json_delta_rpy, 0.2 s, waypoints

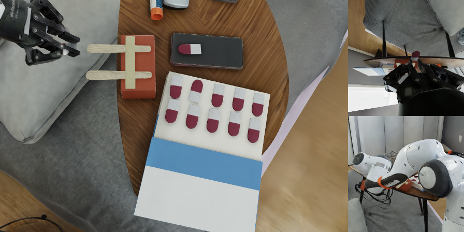R 581 -263 50, 9 -58 -81, 99 14 1, 25. Camera 299 -480 629, 27 0 -96, 10 -99 3

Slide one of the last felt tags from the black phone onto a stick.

{"arm": {"position": {"x": 0.5, "y": -4.4, "z": -0.2}, "rotation": {"roll": 0.0, "pitch": 0.1, "yaw": 0.0}, "grip": 0.00}}
